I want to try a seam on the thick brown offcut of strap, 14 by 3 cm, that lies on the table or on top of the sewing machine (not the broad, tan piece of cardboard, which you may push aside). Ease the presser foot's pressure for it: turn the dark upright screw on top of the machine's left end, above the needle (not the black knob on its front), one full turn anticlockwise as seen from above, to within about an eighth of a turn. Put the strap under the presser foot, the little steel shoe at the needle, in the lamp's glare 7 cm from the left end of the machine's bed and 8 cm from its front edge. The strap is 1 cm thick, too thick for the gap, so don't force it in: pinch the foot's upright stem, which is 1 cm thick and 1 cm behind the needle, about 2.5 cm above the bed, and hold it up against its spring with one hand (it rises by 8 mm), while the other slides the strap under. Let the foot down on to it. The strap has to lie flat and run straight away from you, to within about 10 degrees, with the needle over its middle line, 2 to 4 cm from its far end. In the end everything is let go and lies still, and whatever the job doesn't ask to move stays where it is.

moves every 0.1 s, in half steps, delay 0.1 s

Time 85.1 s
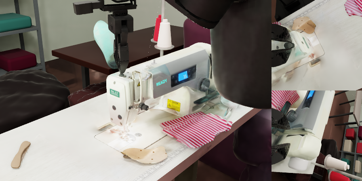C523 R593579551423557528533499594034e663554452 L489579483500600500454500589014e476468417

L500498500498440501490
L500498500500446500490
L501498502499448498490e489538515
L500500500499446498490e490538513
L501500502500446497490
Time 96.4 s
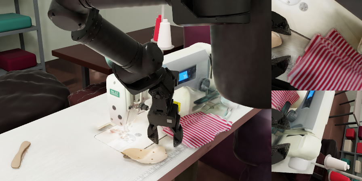C523 R593579551423557528533499594034e663554452 L525639473511594533595499469051e468519416

hold
hold
L491500492
L483498483
L484498485
L484498485
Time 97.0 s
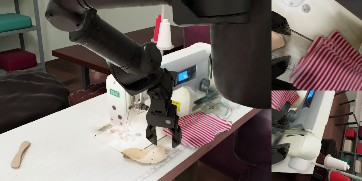C523 R593579551423557528533499594034e663554452 L523639471511594532595500469051e467518414

L482498482
L476500478
L477500480
L482498482
L480498480
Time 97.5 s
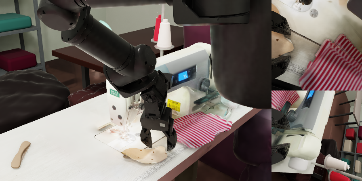C523 R593579551423557528533499594034e663554452 L518639466511594532595500469051e464517410

L479498479
L477498480
L477498480
L479498481
L479500479
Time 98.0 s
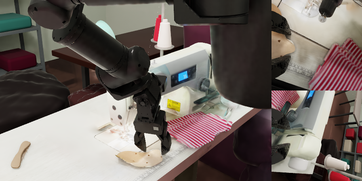C523 R593579551423557528533499594034e663554452 L513639461511594532595500469051e462515404

L479498479
L478498477
L476498478
L480498480
L480500480
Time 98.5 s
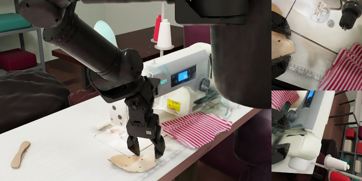C523 R593579551423557528533499594034e663554452 L508639456511594532595500469051e460513398

L480500480
L476498478
L476498475
L479500479
L480500480
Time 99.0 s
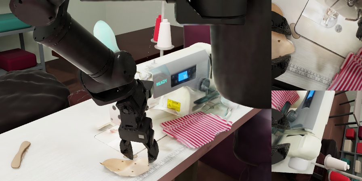C523 R593579551423557528533499594034e663554452 L503639451511594532595500469051e458511392

L479498479
L479498479
L482500482
L484500485
L488498489
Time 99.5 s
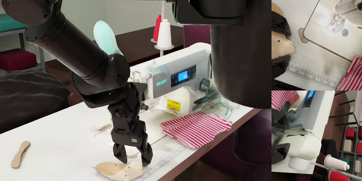C523 R593579551423557528533499594034e663554452 L499639447511594533595500469051e457509387

L492488494
L493478498
L487460500
L482448500
L484462503
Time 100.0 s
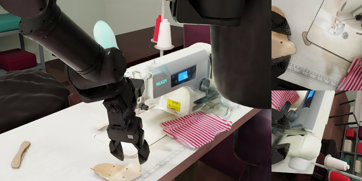C523 R593579551423557528533499594034e663554452 L496633445511594532595499469051e457506384

L493484504
hold
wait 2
L485496510503498497500e501498492
L442486534509490495500e501494473
L383472560517480496500e501492452
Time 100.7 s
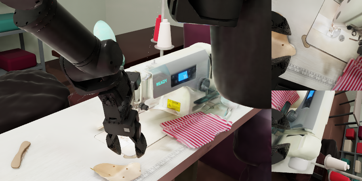C523 R593579551423557528533499594034e663554452 L492630447513593534596497471051e457502379

L347456568523478496500e503490442
L350450552521480497500e504492444
L391462530514484498500e505494459
L449482515507492499500e501498483
L485494505
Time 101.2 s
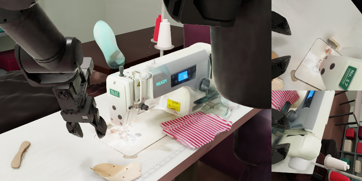C523 R593579551423557528533499594034e663554452 L466622458511587548599496484051e458501370

L497498503
L496498501
hold
L485502505e500504500
L454510508503496503500e500514503
L413520512504490502500e500526503
L376528506504486502500e501538502
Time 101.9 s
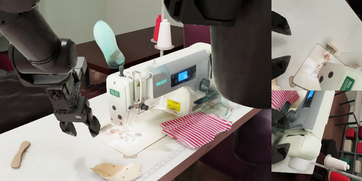C523 R593579551423557528533499594034e663554452 L458623460510586550599497486051e458504369

L350532494505482503500e503546500
L343534474505480503500e505548496
L349534453501480504500e506546495
L366528441498482504500e506542495
L396520447500486503500e506534495
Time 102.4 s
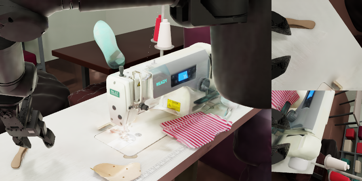C523 R593579551423557528533499594034e663554452 L422630452500585553600499500051e458513369

L435514461501492502500e505522496
L473508481e502510499
L493502495
hold
hold
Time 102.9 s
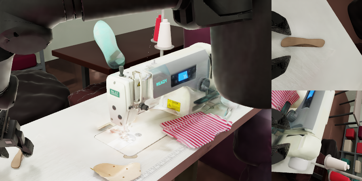C523 R593579551423557528533499594034e663554452 L414632447498585553600500504051e459517369

hold
L497502503
L497504503
L498506504
L498508504
L497508505
L498506504
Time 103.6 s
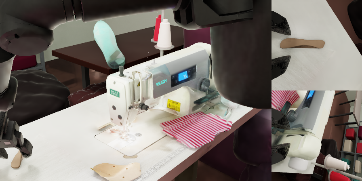C523 R593579551423557528533499594034e663554452 L413633448498585553600500504051e459518370

L500504503
L500504503
L498506504
L497506505
L498508504
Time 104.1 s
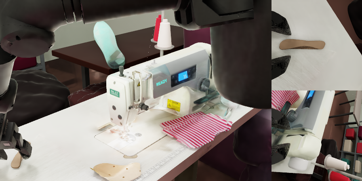C523 R593579551423557528533499594034e663554452 L412634448498585553600500504051e459519371

L498508504
L498508504
L498504504
L500504503
L501506502
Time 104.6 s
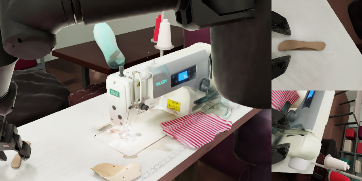C523 R593579551423557528533499594034e663554452 L411636449498585553600500504051e459520373

L501508502
L501508502
L500508503
L501508504
L503508503
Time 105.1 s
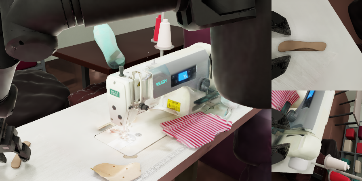C523 R593579551423557528533499594034e663554452 L411637449498585553600500504051e460521374

L501508502
L501506502
L501506502
L503508503
L501506502
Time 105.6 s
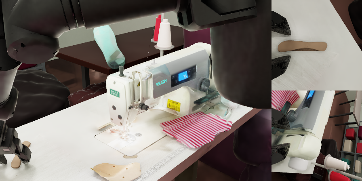C523 R593579551423557528533499594034e663554452 L411639449498585553600500504051e460523375

L503508500
L503510500
L504510499
L500500500
L500500500500500500500
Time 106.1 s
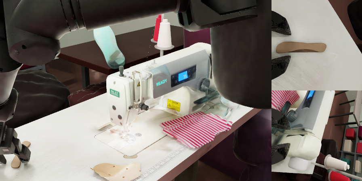C523 R593579551423557528533499594034e663554452 L410639450498584554600500504051e460523376

hold
hold
L499502498500500500460
L499502498500500500460
L502502499500500500460
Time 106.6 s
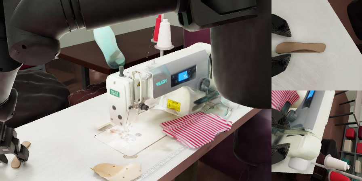C523 R593579551423557528533499594034e663554452 L410638450498584555600500504027e460523376

L503506495497500500474
L503506495497500500474
L503506495499500498474
L503506495
L503506495
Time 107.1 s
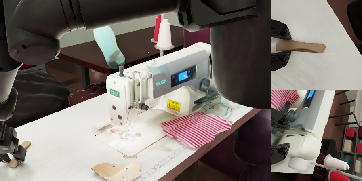C523 R593579551423557528533499594034e663554451 L410638450498584555600500504026e460523376

L503506495
L503506495
L503506495
L503506495
L503506495
L503506495
R493512492499498498500e502498496 L503506495
R479540466498492494500e506490482 L503506495
R458576426495484491500e510480462 L503506495
R440600383491478492500e511470446 L503506495
R430606347489476493500e513460436 L503506495
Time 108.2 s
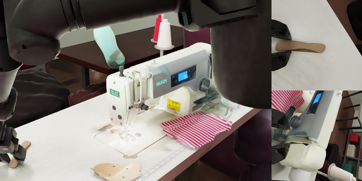C523 R586592539423561520524498597034e665550446 L410638450498584555600500504026e460523376

R426592324487476498500e514450430 L503506495
R426570316485476505500e512448434 L503506495
R432544329485480507500e509450443 L503506495
R447524361488488508500e504458452 L503506495
R466506411492494507500e501470467 L503506495
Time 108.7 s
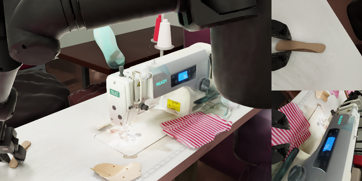C523 R569607499420560501506507600034e667541433 L410638450498584555600500504026e460523376

R487502461e501486486 L503506495
R498500491 L503506495
L503506495
L503506495
L503506495
L503506495
L503506495
L503506495
L503506495
R490504501501500502500e498506504 L503506495
R463514506502502509500e490526513 L503506495
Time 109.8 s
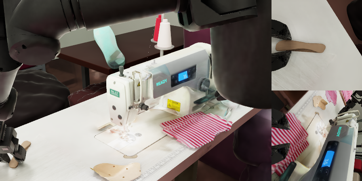C523 R567607495419559500506508599034e666540431 L410638450498584555600500504026e460523376

R426530508500502518500e478554529 L503506495
R389544506498502523500e465578546 L503506495
R357548499499502527500e453590562 L503506495
R337546485501498528500e442592574 L503506495
R332548470500494524500e433588581 L503506495
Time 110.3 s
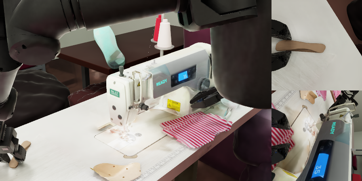C523 R539617496409541503507508599034e657555441 L410638450498584555600500504026e460523376

R336546462501490520500e425580588 L503506495
R350542457506488516500e425566588 L503506495
R375540459509488511500e430550584 L503506495
R403536464511490507500e441536572 L503506495
R434530475511492504500e453522556 L503506495
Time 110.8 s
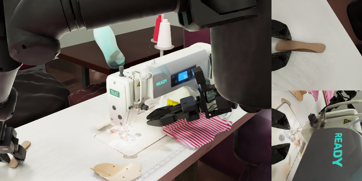C523 R505627487404529499500503600034e642570459 L410638450498584555600500504026e460523376

R463520484506492500500e470512536 L503506495
R486510496e489504518 L503506495
R497504503 L503506495
R501504502 L503506495
R503504500 L503506495
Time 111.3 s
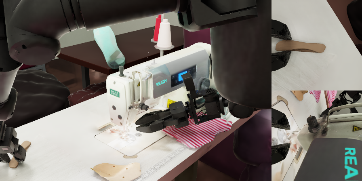C523 R500629485404529496496500600034e637572465 L410638450498584555600500504026e460522375

L503506495
L503506495
L503506495
L503506495
L503506495
L519486497
L534466500
L542448506
L539440514
L525462510
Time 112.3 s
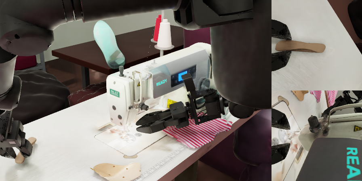C523 R500630485404529496496501600034e637572465 L417631450498585553600500504026e459517370

L509484508
hold
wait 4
L501498504e500500497
L511500516504498502490e500500500
L526502533508496503490e500502503
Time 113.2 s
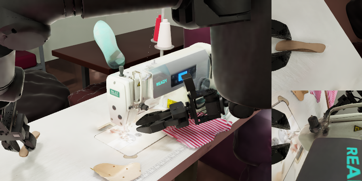C523 R500630485404529496496501600034e637572465 L418629452496583555600501505026e459515367

L543504544508496503490e500504506
L557504557510494502490e499508508
L572504565513492500490e501510510
L582502564513490500490e501512510
L590500559513486500490e499512511
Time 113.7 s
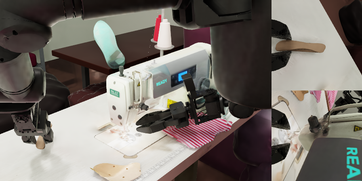C523 R500630485404529496496501600034e637572465 L431629465488578562599504514026e459516369

L597498551513482497490e500512513
L602500539508482493490e500514513
L603502525503480492490e500514513
L602498515502476493490e502514514
L602500499498476491490e502514514
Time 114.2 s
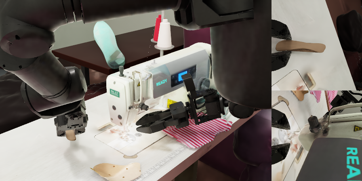C523 R500630485404529496496501600034e637572465 L452628474476574563594501534026e459519371

L603502482494478490490e502516511
L594500475491478492490e503514510
L589502466488480492490e502514511
L582502461487482490490e503512510
L568500460488484492490e502510509
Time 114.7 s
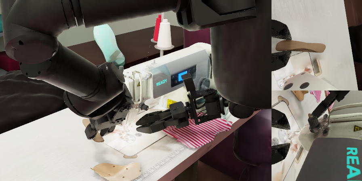C523 R500630485404529496496501600034e637572465 L472628466469581550585499553026e460522374

L557498465489488493490e502508506
L545500472490492495490e501506504
L528500484495496497490e501504504
L515500495e500502503
L507500499
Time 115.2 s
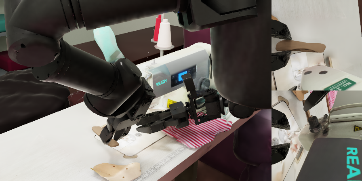C523 R500630485404529496496501600034e637572465 L481628460468585543581501559026e460524375

hold
hold
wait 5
R487504500 L509504498500498500490
R476506500 L519506497499496498490
R472506498 L526508496499496498490
